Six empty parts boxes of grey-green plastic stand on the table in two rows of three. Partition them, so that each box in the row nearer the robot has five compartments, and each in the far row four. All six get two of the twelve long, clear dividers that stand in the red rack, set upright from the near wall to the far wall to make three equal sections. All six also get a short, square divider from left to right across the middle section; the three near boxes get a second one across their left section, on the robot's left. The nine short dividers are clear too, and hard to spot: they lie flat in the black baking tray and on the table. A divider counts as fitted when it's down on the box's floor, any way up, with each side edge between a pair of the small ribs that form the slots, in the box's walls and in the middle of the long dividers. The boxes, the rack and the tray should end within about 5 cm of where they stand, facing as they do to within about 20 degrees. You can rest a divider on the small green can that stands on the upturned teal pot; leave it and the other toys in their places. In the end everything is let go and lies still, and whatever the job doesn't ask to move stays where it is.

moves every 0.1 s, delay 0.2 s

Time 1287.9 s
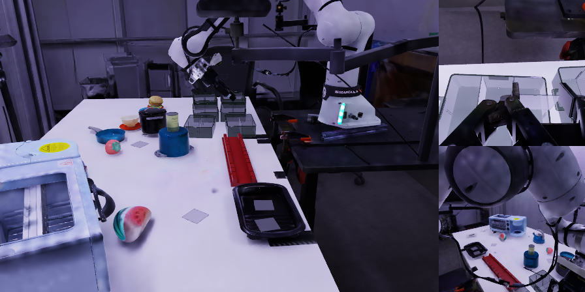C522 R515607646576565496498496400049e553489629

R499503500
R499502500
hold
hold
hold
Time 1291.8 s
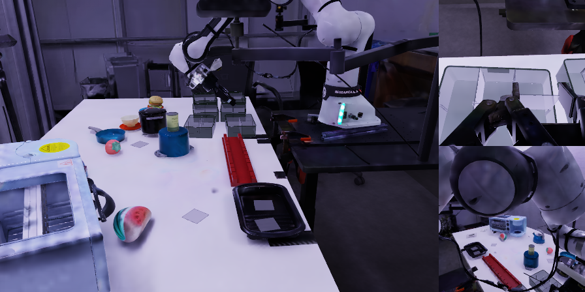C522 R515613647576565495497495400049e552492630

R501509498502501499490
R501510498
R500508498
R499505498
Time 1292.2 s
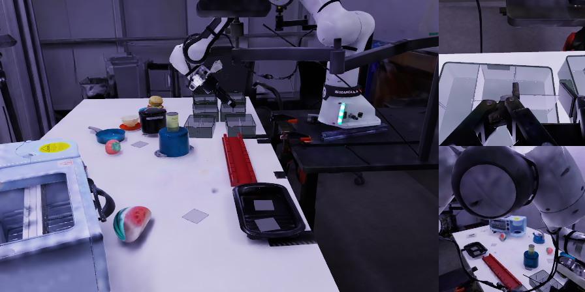C522 R515615647575565495498495400049e552493631

R499503499
R498501499
R498501499
hold
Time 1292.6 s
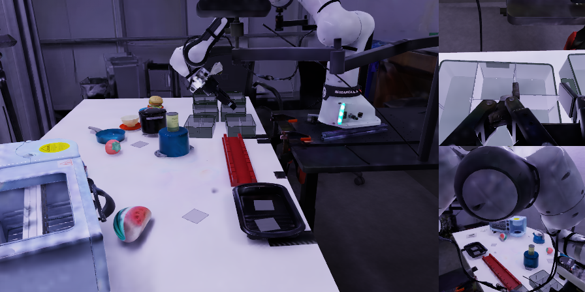C522 R515617647576565496498495400049e551494631

hold
R500500499500500499514
R500499500500500499512
R501499500500500499512
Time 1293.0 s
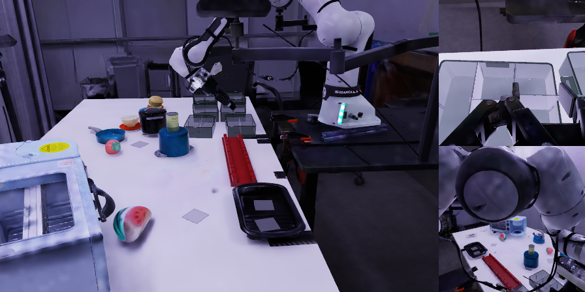C522 R515617647576565496497497400049e551495631

R501498500500500499505
R502498500
R502498500
R502498500
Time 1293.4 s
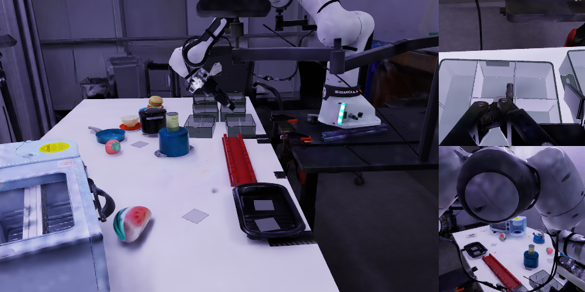C522 R514617647576565496497497400062e551495631

R501498500
hold
hold
hold
hold
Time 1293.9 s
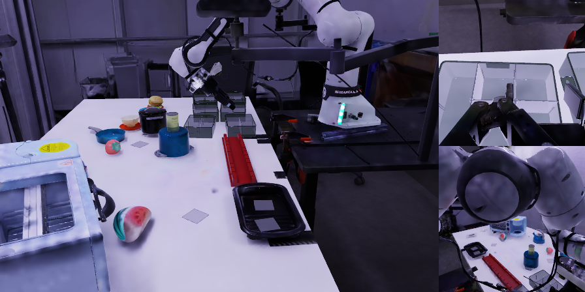C522 R515617647576565496497497400062e551495631

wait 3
R500493500
R500486500
R499481493
R498477487499501502500
R496480469499502504500
R495484453499503505500
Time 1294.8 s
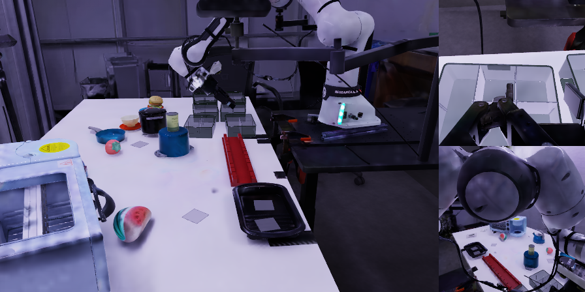C522 R514615647577564496497497400062e551494630

R496488435500505506500
R495493424501505508500
R494495415501507511500
R494494410502508512500
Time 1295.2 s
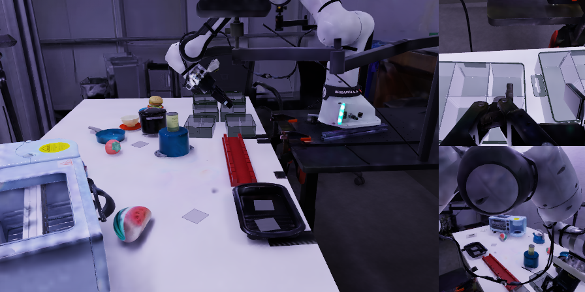C522 R511612635575566494495496400062e551491628

R495493408502509513500e510458468
R496493408503509513500e510458465
R496493409504510514500
R496493409504510515500
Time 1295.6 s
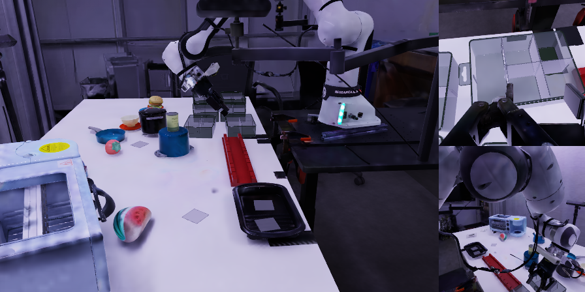C522 R505613608567573489488496401062e550486622

R497494411504511515500
R497495413505512515500
R497497414505512515500
R496498414506512515500e505475458
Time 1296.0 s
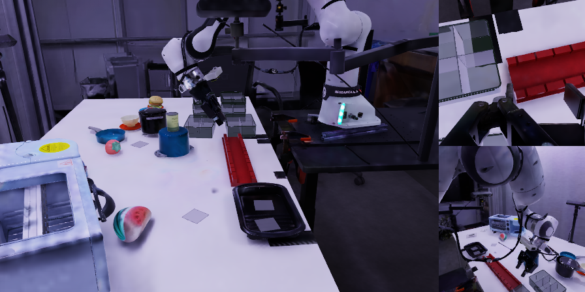C522 R500613579555582486481496402062e550479613

R495498413506513515500e503478454
R494497414507513515500
R493497416507513515500
R492498419508513515500
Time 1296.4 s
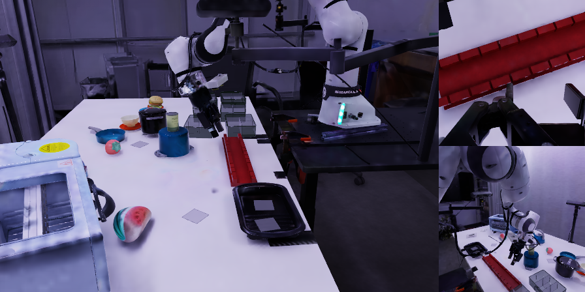C522 R497615550542589484471497404062e548476603

R490499421508513514500
R488501423508512514500
R484501422509512515500
R480502420508512515500e499506436
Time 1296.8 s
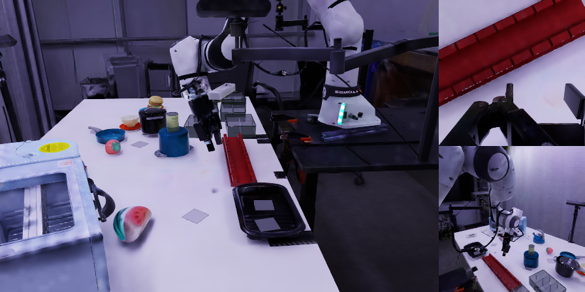C522 R494615521529595486460498408062e545476588

R479503417507511514500
R478505415507511512500
R477508415506510511500
R476510415506510510500
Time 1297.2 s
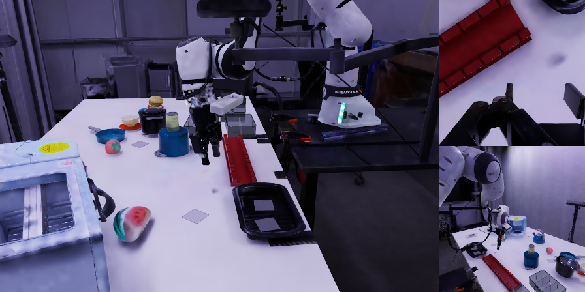C522 R491615496514599492451500413062e544478569

R477511422506509508500
R477511426506509507500
R478512434505508506500
R478512440504507505500
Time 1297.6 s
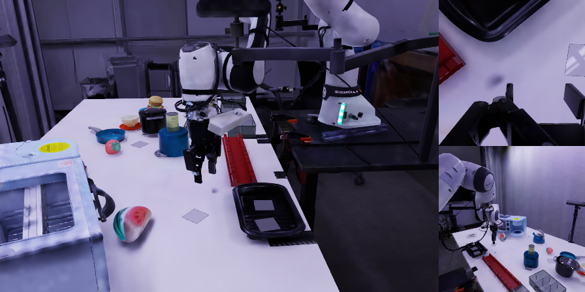C522 R487616470504600497445500417062e544486551

R481523461503505504500
R484533479501503502500
R487536493
R489534500e497527490
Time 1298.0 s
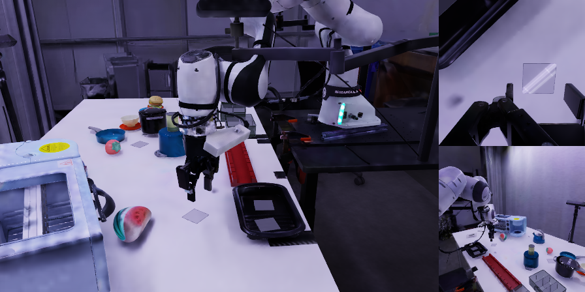C522 R484619453499600501441501420062e545498539

R490521500e499517493
R492509497
R496501494
R497498494
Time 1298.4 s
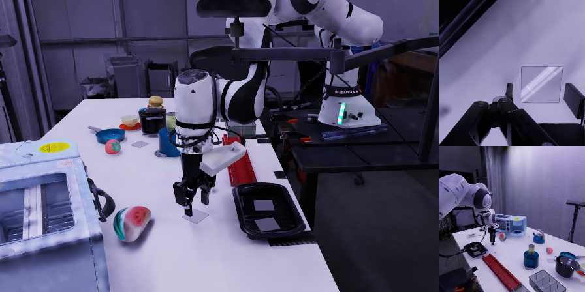C522 R482629453499600504440502420062e544505536

R497498495
R498499497
hold
hold
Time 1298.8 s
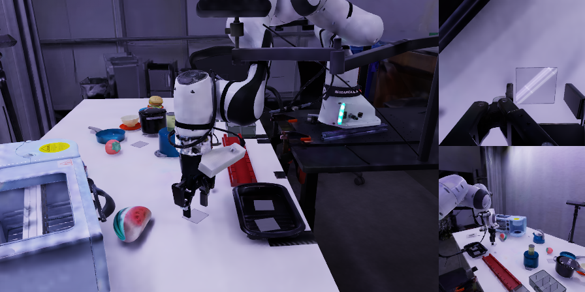C522 R481629452499600502439501421062e544506535

hold
hold
hold
hold
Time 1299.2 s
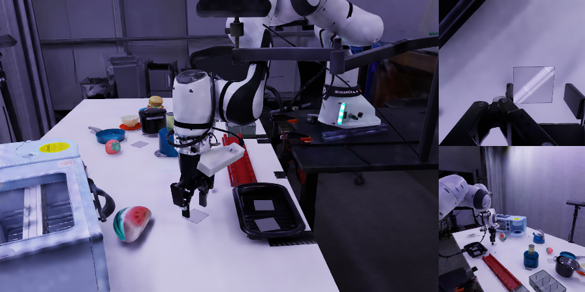C522 R481629452499600501439500421062e544506535

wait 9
R500503501
R499506502499499501500
R499506502
R500507502
R500508502
R500506501
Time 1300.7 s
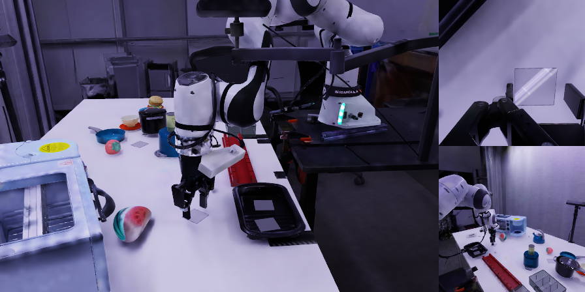C522 R481630452498600501440499420062e544506535

R500506501501499500500
R499506501
R499505501
R498504500
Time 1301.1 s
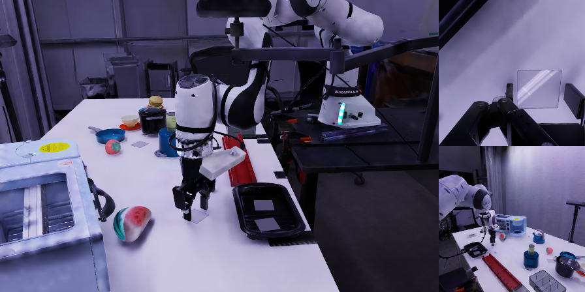C522 R481632453499600501440500420062e544507535

R498502499
R498501499
R497501499
R497501499
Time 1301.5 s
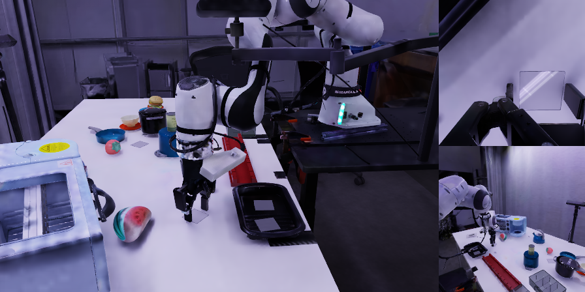C522 R482633453499600501440500420062e544507535

R497501499
R497501499
R497501499
R498501499
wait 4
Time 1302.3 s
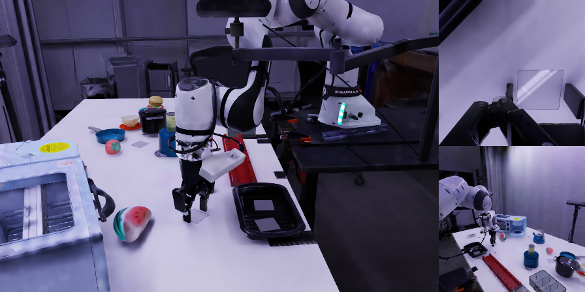C522 R481633453498600501441500420062e544508535

R501499501501501499474
R501499501501501499474
R501499501500501499476
R502501500500501499485
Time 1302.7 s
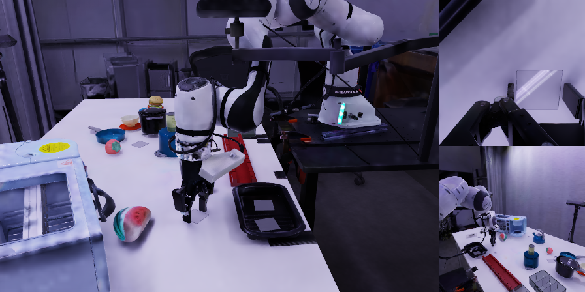C522 R481633453498600501441500419055e544508535

R502501500500501499486
R502501500500501499486
R502501500
R502501500
R502501500
R502501500
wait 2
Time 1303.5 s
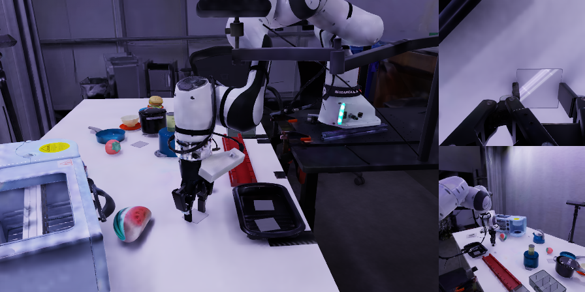C522 R481633453498600502440500420049e544508534

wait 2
R501496500
R501491500
R501483500
R500474501
R501463509500497501490
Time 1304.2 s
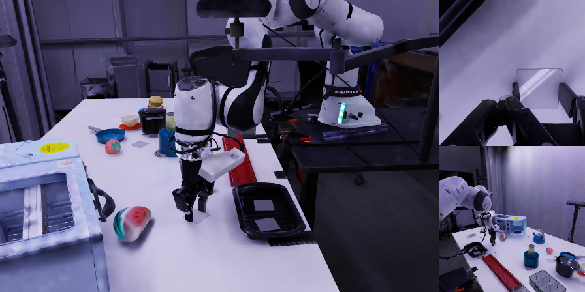C522 R481633452499600502440501420049e544508535

R503453518500495501490
R511453538500492501490
R518456557501489501490
R526462576501486501490
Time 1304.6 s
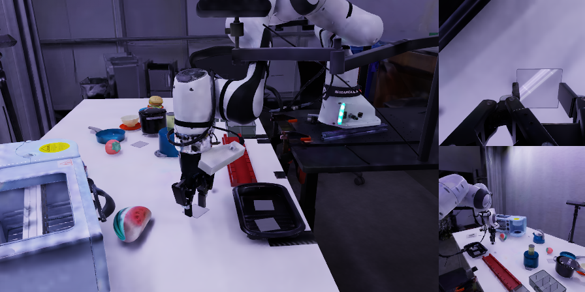C522 R481627452499600501441500419049e544504537

R531465588500483502490
R535467597500480502490
R538466602500478503490
R540465604500477504490
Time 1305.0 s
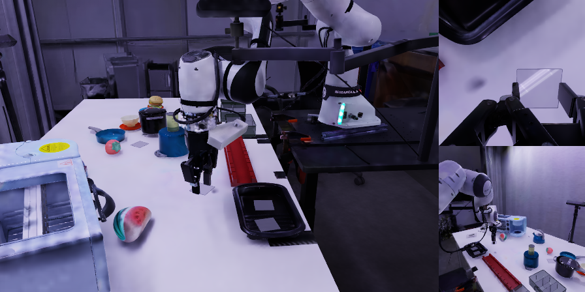C522 R486619469501600501450502413049e545489547

R540464604500476504490
R536464605500475504490
R530464606500475505490e561439543
R515463605500476505490e560448537
